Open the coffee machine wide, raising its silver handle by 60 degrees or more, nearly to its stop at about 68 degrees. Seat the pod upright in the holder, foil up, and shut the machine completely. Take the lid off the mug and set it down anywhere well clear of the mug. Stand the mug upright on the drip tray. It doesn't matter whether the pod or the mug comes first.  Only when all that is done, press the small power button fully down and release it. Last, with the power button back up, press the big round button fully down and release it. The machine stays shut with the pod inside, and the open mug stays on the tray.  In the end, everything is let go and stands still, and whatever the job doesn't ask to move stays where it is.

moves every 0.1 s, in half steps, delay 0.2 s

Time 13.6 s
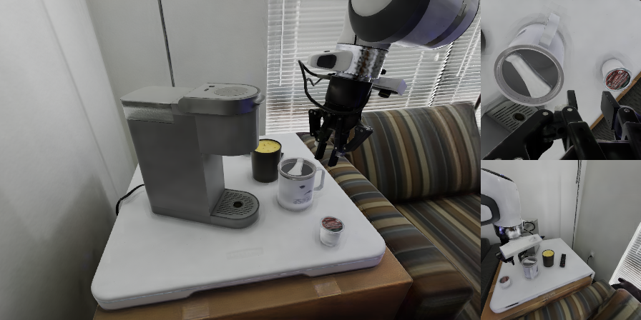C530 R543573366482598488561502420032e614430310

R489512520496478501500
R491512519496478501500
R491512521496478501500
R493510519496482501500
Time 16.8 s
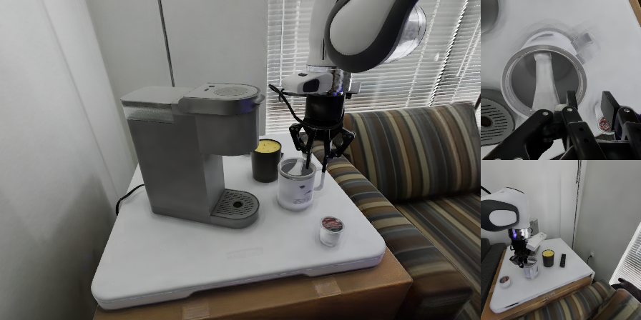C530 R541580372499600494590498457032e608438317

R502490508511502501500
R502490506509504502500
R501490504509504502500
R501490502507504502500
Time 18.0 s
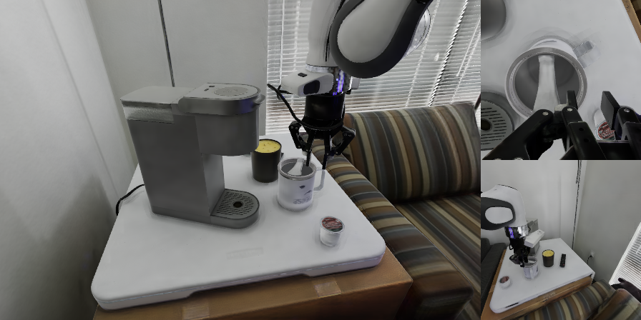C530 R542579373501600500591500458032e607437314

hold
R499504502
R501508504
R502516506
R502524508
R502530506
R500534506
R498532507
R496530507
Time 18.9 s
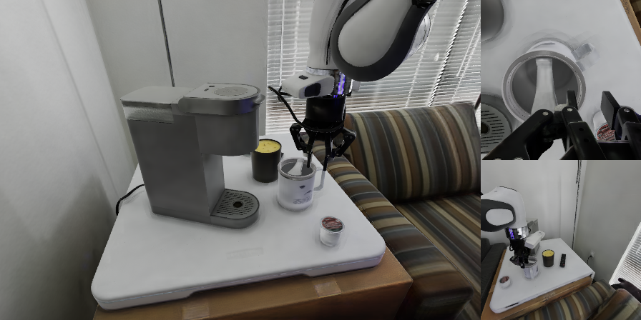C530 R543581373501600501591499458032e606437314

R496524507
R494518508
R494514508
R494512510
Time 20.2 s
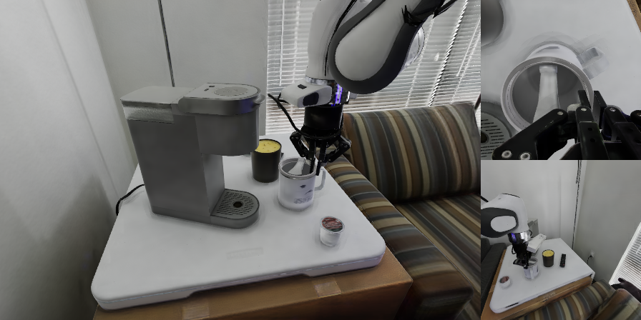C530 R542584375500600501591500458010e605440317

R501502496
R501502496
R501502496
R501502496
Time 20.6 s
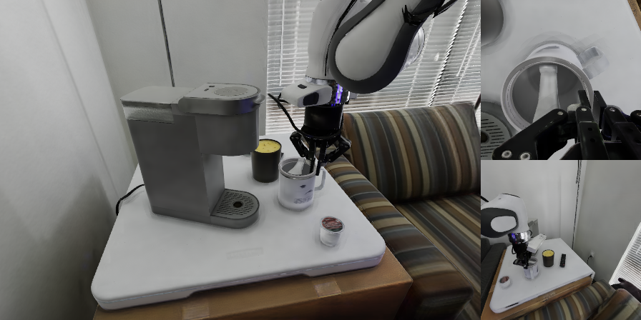C530 R542584375500600501591501458010e606440317

R501498496
R501492496
R501476496
R501458496
R501450496
R501440498
R504444499
R504450499
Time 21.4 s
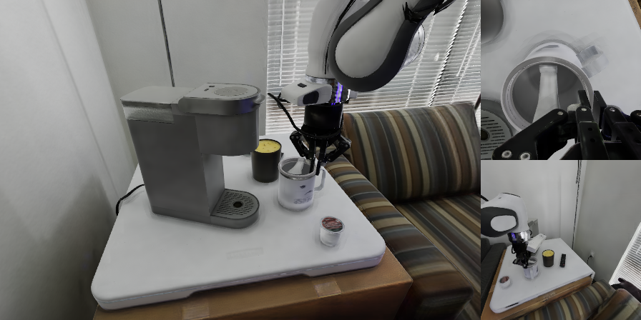C530 R542583374500600500591500458010e606439317

R505462496
R507470494
R509474493
R509474495
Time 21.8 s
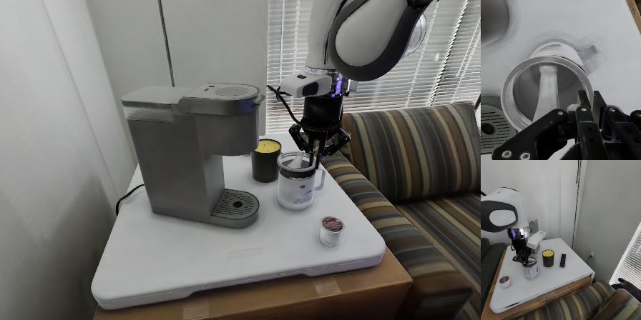C530 R541580375499600500591501458010e607438315

R507476496
R507482494
R505490495
R503496495
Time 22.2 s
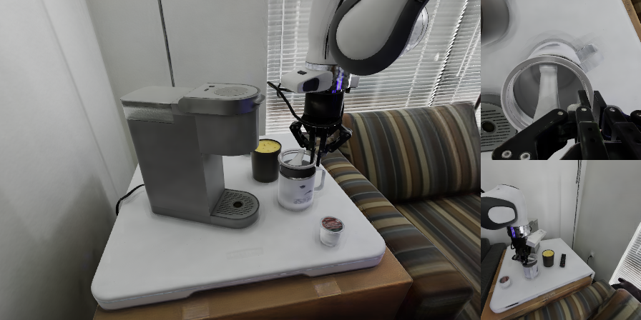C530 R542577375500600500590500457010e608436315

hold
hold
R499504502
R497504503
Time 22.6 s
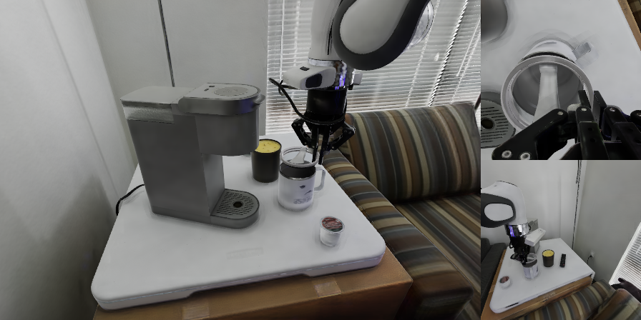C530 R542576374500600500591500458010e609435314

R497504503
R497504503
R497504503
R497502503
R497502503
R497502503
R497502503
R497502503
R497502503
R497502503
R497502503
R504502513500504500490
R513502523500506500490
R532502547500512500490
R547502566499518498490
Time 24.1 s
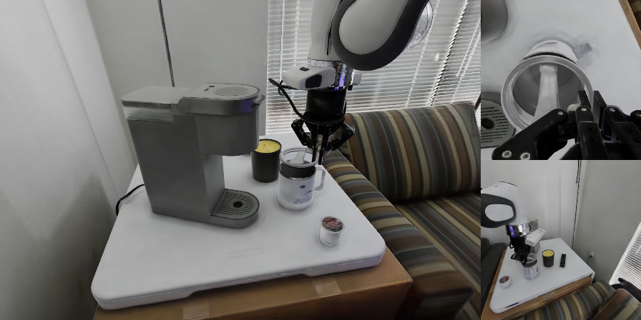C530 R542577375500600500590500457010e609436314

R550502567499518498490
R551504571499520498490
R551504573499520498490
R548504570499520498490
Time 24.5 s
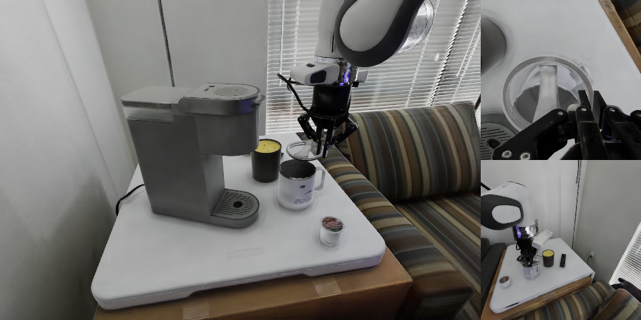C530 R549577384499600500586501449010e611437317

R544520571499524496490
R541534572497528497490
R527534555497524497490
R512554544498528499490
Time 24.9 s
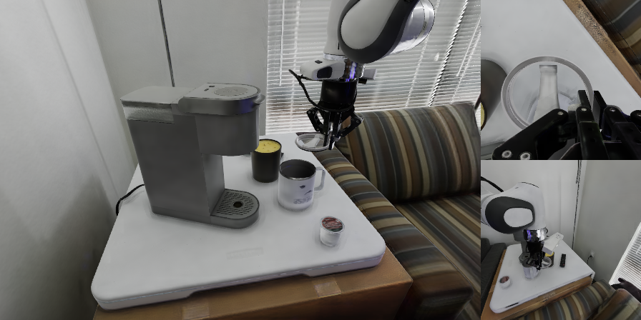C530 R556578395499600501581501441010e612440322

R502570537499530498490
R496568532499528498490
R490578532501526498490
R486578531503526497490
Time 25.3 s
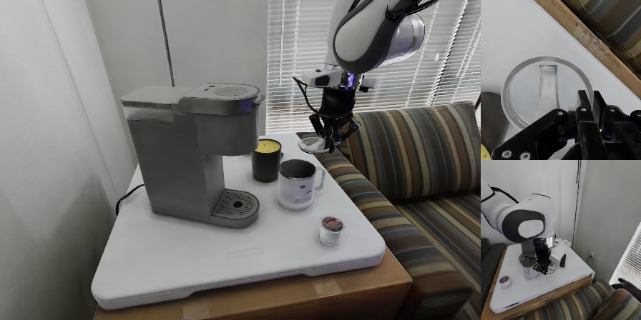C530 R558587400499600498573499432010e611447327

R483574530504524499490
R484558525506520498490
R487548522506516498490
R489538522506514498490
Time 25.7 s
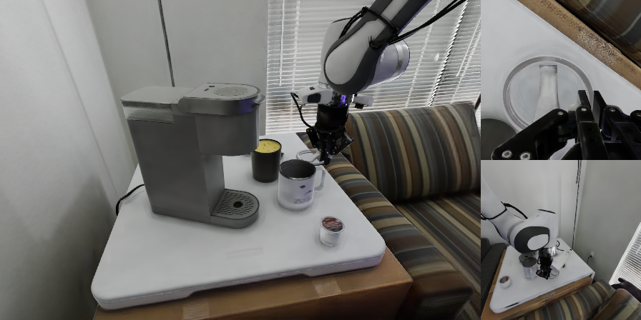C530 R556597403499600497566498425010e608455331

R493532519506512498490
R495528518506510498490
R496522516506508498490
R497520513506506498490
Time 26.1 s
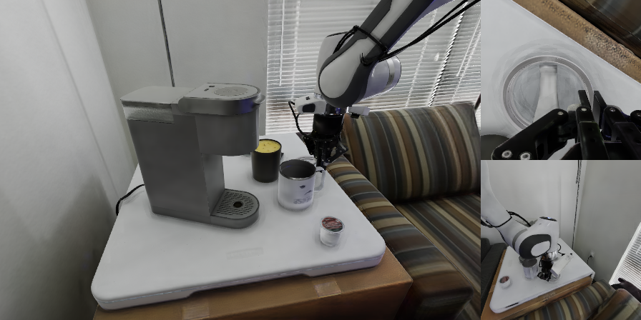C530 R555603404499600498563498422010e606460333

R497520511506506498490
R499520511506506498490
R498518509506504498490
R499514511506504498490
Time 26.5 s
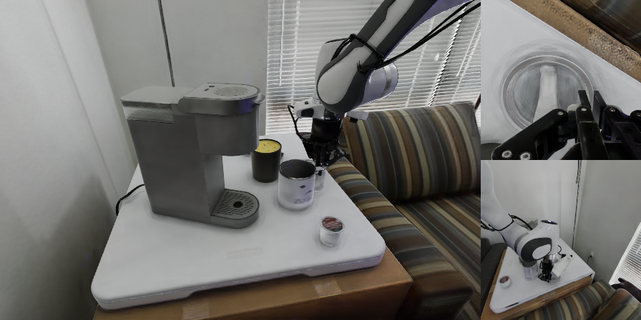C530 R555606404499600498562499421010e606462334

R499508511506504498490
R501506510506504498490
R500506508505504496490
R502506508503504497490
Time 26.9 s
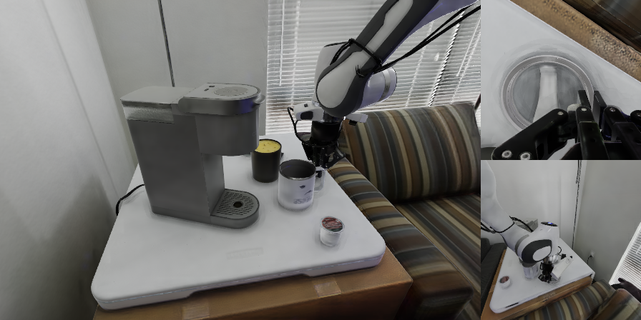C530 R555607404499600498562499421010e605463335

R502506508503504497490
R502504506503504497490
R504504505
R503504503
R502504501
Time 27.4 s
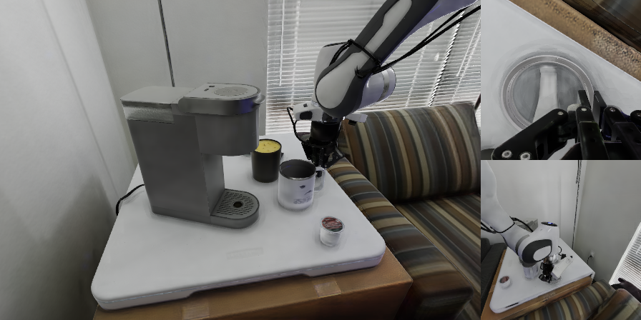C530 R555607405500600499561499421010e605463335

R502504501
R502504501
R502504501
R502504501
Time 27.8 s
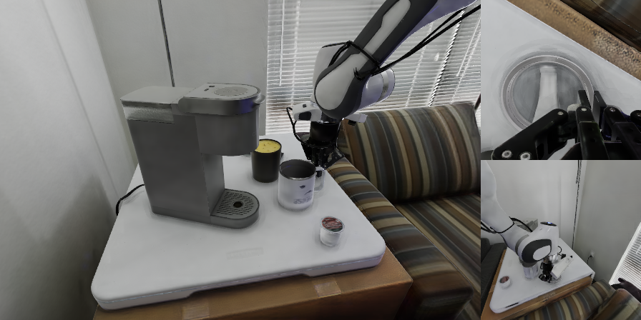C530 R555607405500600500560500420010e604464334

R502504499
R504502499500500500518
R502502499500500500518
R502502499500500500518
R500498500500500500509
R498490501
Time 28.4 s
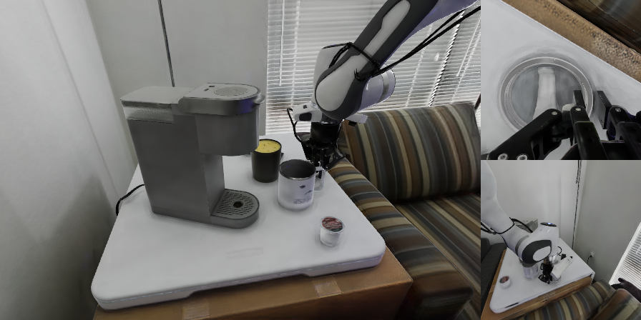C530 R555608405500600499560499420028e604464334

R498482501
R498456499
R499432496501502502500
R499396480496510509505
R501368460492518517505
R507350434488528524510
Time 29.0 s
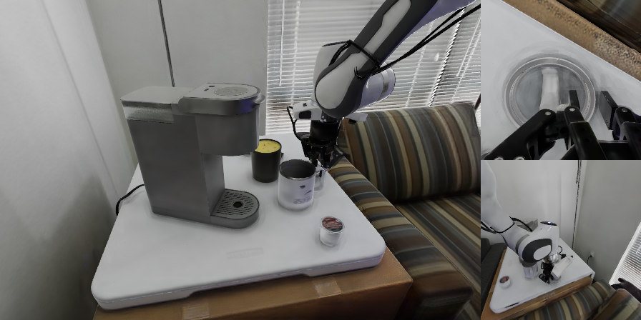C530 R554604407499600501559501419029e606460333

R510344416483532528506
R514378423487524520510
R515398419487524520505
R511416412486528525500
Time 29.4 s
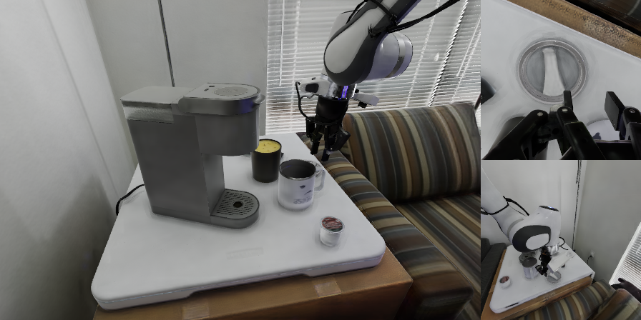C530 R554587403487599498546504411041e613449330

R507436411487530527505
R509450421488526524505
R512462430491520521500
R510468445496512516500
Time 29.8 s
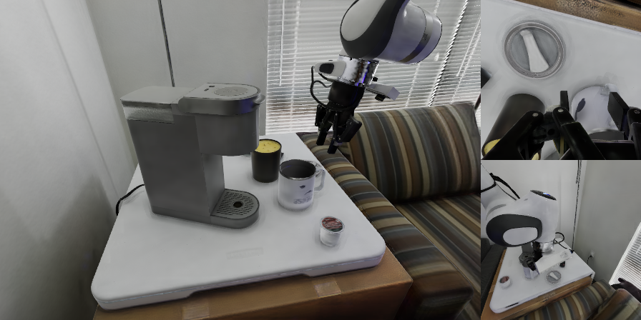C530 R554580394476597494530502405050e620441326

R508472452497510513500
R505474457497508511500
R503474458497506513500
R503474460497506513500
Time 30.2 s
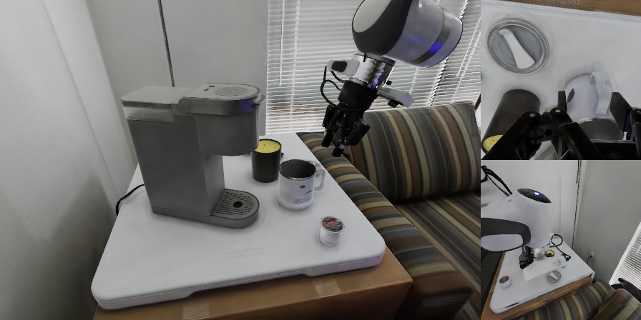C530 R555579389469595493521500402050e624438326

R506474467501502510500
R508474469500502508505
R506474469500502508505
R505474472502500506500
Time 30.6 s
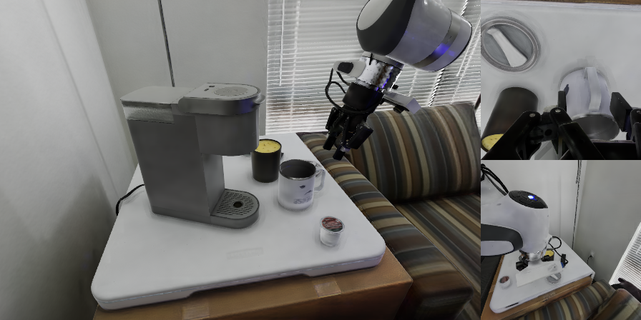C530 R555580387464593493516499401052e626438326

R504474476
R504472478
R503472481503494503500
R503472481503494503500
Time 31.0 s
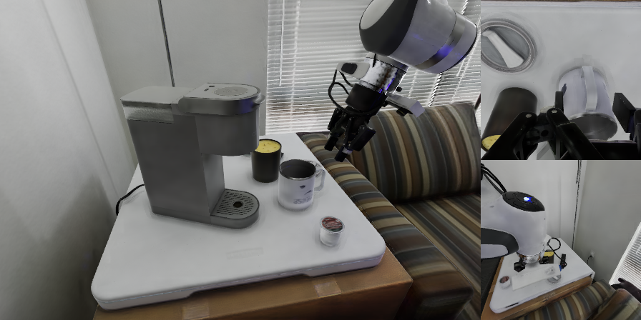C530 R555580386463593494514499401055e627437325

R503474482503494503500
R504476484
R505484488
R502492493
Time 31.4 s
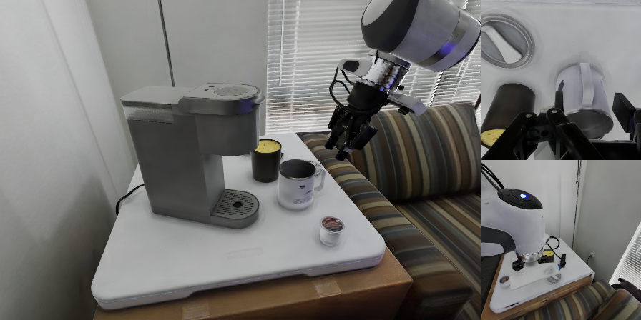C530 R555577384461592494516500401055e628436324

hold
hold
R499504502
R497504503
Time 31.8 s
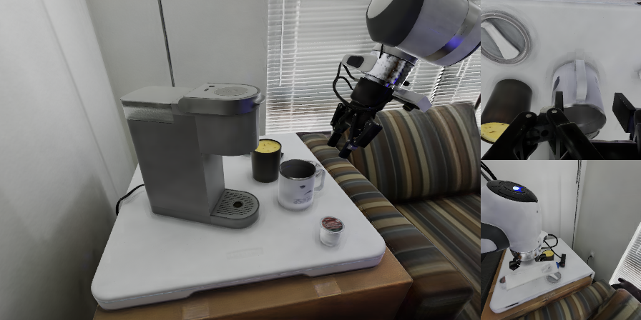C530 R556576383462592494517500401055e628434323

R497504503
R497504503
R497504503
R497504503
R497504503
R497504503
R497502503
R497502505
R497500505
hold
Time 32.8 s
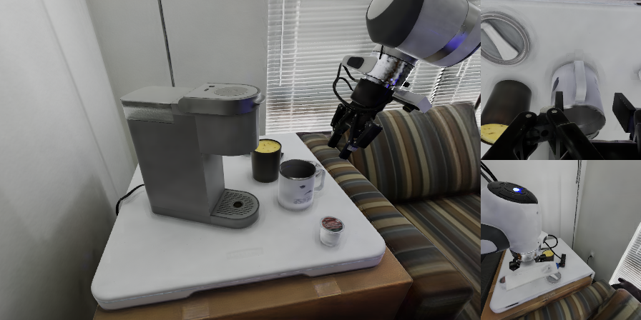C530 R556576383461592494516500401055e628434323

hold
hold
hold
hold
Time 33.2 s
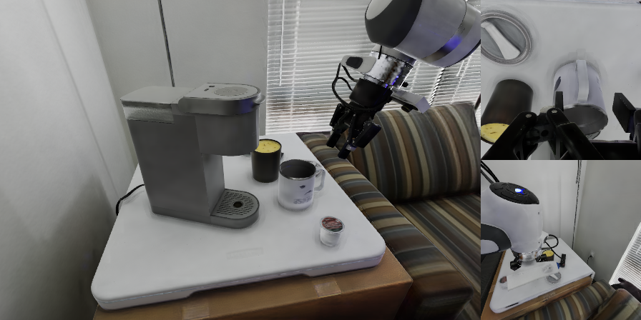C530 R555576383461592494516500401055e628435324

R497508497
R495516497
R488536495499498498493
R480552495500496500493
R474562497502496499491
R472566497
R473560499502496499493
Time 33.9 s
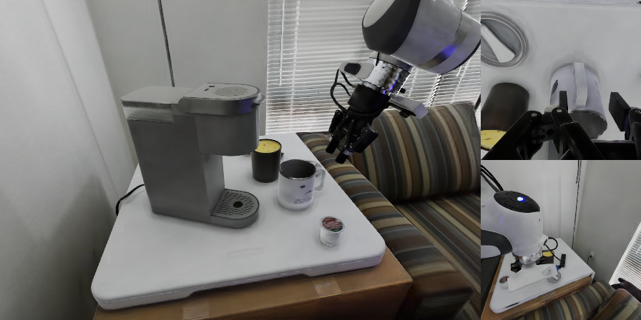C530 R554581382461592492517499401048e627438326

R475552501
R478540504
R483534507
R487524506
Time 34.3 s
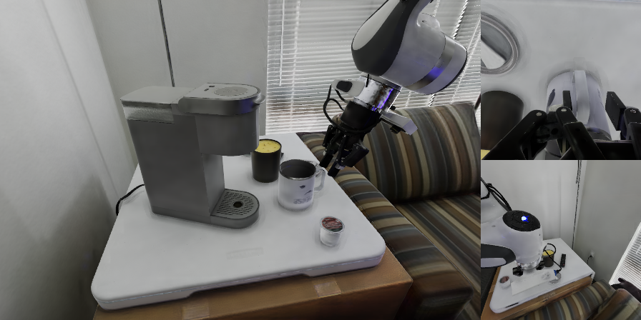C530 R551589381460591491518498402041e625444331

R491518505505498496500
R495512504505498496500
R497508505505498496500
R499504504503498497500
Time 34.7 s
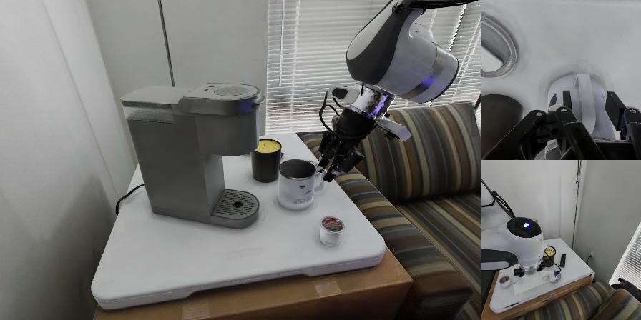C530 R549592381460591491518498402041e625446333

R501504504
R501504504503498497460
R501504502503498495460
R501504502503498495462
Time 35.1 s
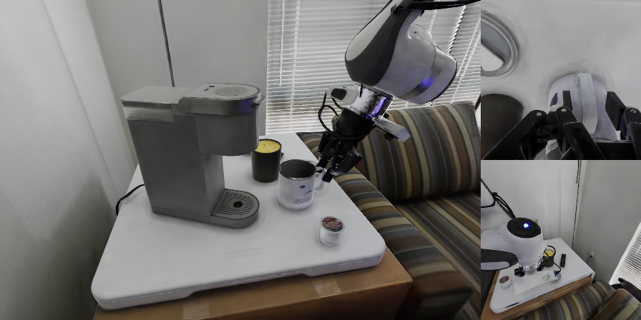C530 R549592381460591492518499402038e624447333

R501504502503500497472
R501502502501502498482
R502502501499502498485
R502502499499502498485
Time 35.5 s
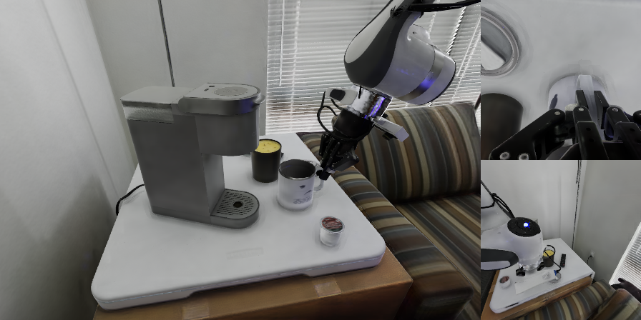C530 R549593382461592492519500402015e623447333

R502502499500502500485
hold
hold
hold
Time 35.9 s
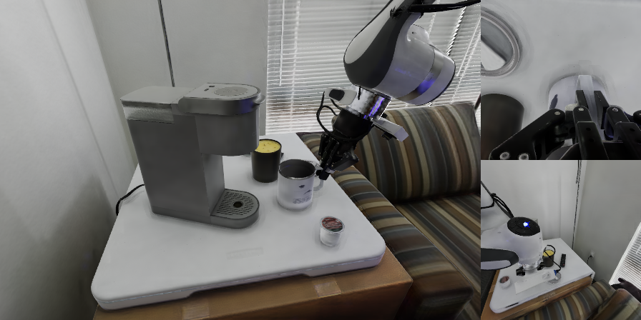C530 R548593382462592493519500402015e623446333

hold
R504494499
R504486499
R504464499
R504442499
R503426497
R505416495
R505428486
R505446482
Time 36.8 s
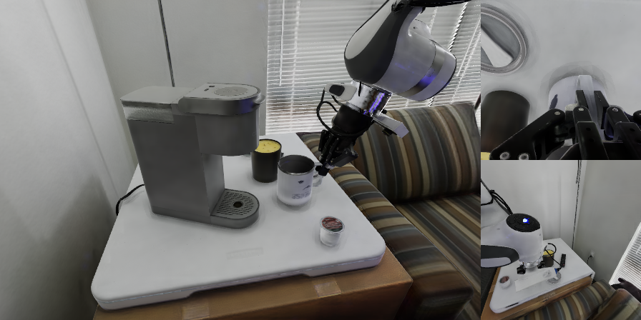C530 R548588384461592495517502401015e623445331

R504462478496496499490
R504470478494496500490
R503474481494496500490
R502472483494496502490
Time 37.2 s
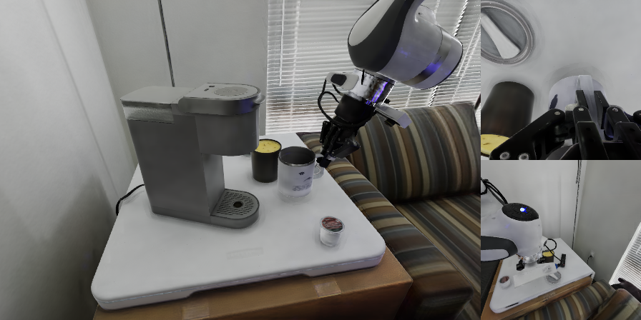C530 R549585384462592495517502401015e624441329

R503474487
R504478491
R503488495
R501496498
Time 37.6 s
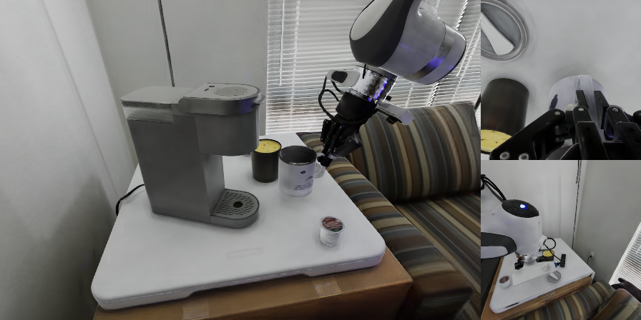C530 R549582382462592493518500402015e625440327

hold
R496506501
R496504501
R497504503
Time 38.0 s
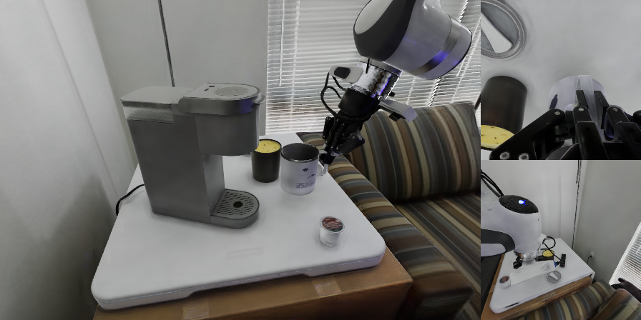C530 R549581381462592492519500402015e626439326

R497504503
R497504503
R497504503
R497504503
R497504503
R497504503
R497502505
R497502505
R498500507
R497500505
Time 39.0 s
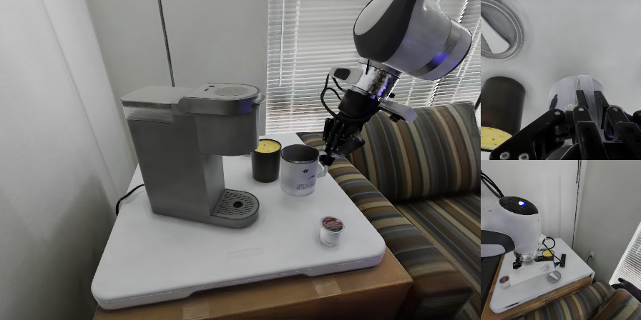C530 R549581381462592492519499402015e626439327

R497500505
hold
hold
hold
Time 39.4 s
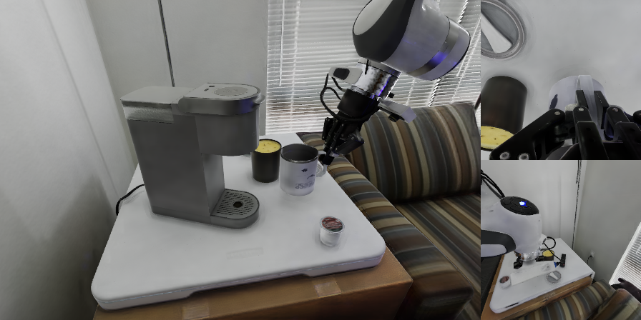C530 R549581382461592492518499402015e625439327

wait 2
R488496493502504499490
R475494486502510499490
R452486470499518498490
R435482453499528498490
R431478446499530496490
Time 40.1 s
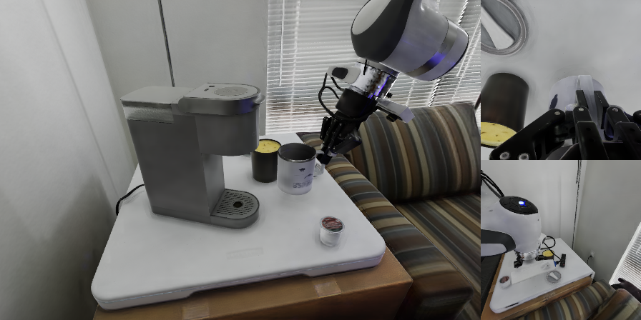C530 R546581381460592494516500401015e624439326

R428480441499532496490
R432480442499534496490
R443482449501534496490
R445490451501536496490
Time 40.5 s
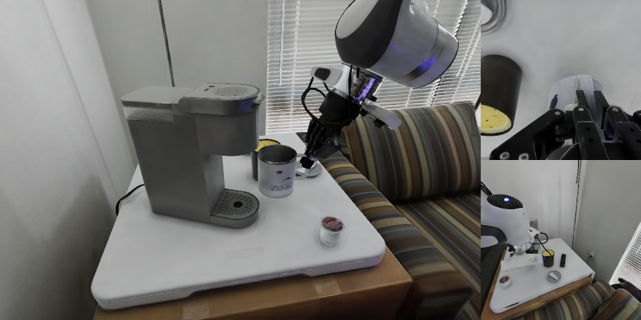C530 R532579374459591498503499400015e617439323

R446498453501536496490
R451500459501532496490
R457506466501530496490
R463508477501526498490
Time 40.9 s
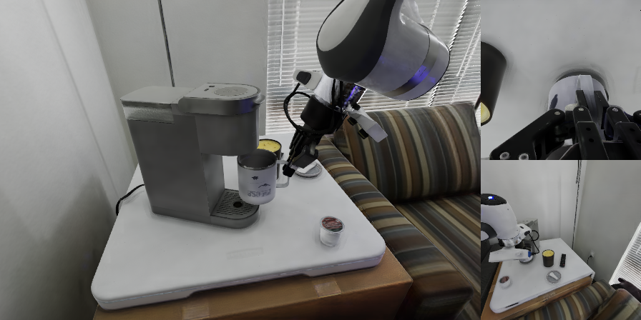C530 R522579366460592504488499401015e609440319

R467508486501522498490
R469508494501520498490
R477506500502516499490
R481508505502512499490
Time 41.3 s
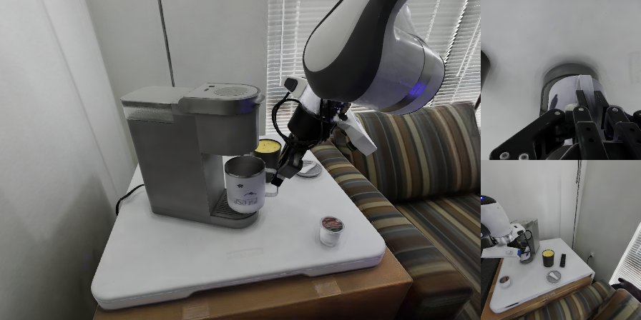C530 R515581360462592507478499402015e602441314

R484508511502510499490
R485510512502510499490
R485508512502508499490
R486510510502508499490
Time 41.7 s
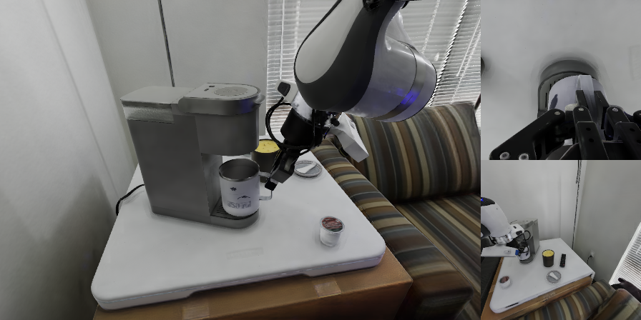C530 R513582360462592508476499403015e599442313

R488510510502506499490
R492510510502506499490
R494506510502506499490
R496502509504506499490
